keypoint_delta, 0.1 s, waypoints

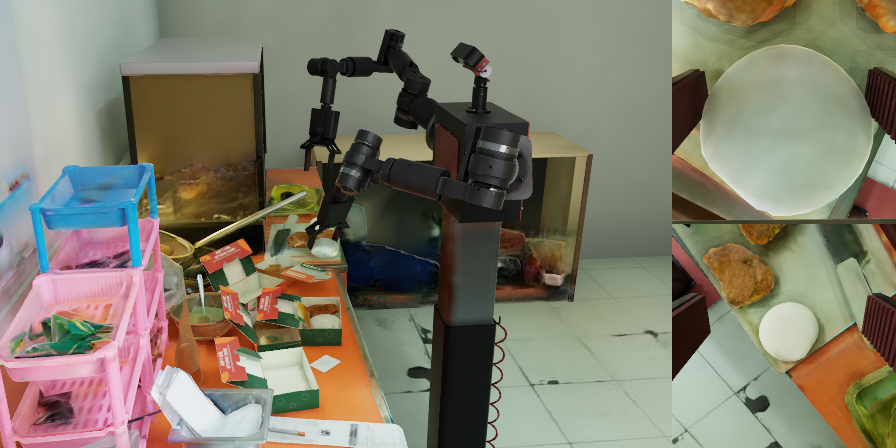R -64 630 2236, -14 97 -21, -85 -1 53, 83. L -48 821 2049, -27 87 40, 84 0 55, 85. Camera 859, 0 34 94, 100 0 0

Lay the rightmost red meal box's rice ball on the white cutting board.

R500500501504500496496500501 L493500511504501501496501497
